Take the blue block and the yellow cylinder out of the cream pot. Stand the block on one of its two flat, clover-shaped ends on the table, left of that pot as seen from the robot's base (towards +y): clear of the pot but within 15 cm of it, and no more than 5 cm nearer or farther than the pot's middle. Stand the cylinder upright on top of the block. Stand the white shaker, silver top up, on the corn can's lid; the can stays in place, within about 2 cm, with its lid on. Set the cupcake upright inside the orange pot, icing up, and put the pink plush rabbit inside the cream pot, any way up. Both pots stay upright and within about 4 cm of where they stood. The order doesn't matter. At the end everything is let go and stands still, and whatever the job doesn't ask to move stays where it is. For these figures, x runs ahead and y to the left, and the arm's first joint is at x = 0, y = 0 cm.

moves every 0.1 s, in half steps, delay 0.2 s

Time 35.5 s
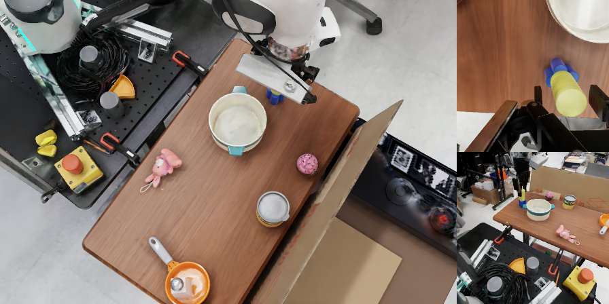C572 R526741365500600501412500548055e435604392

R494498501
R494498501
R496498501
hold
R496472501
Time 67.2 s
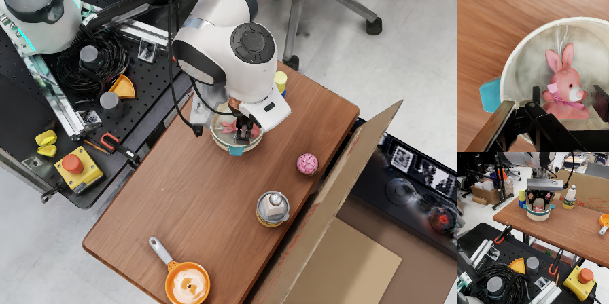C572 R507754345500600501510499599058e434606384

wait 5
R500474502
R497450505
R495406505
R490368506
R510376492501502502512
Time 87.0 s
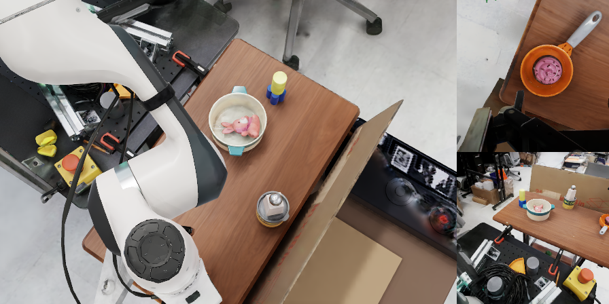C572 R477729263500600500515500599089e423615359

done
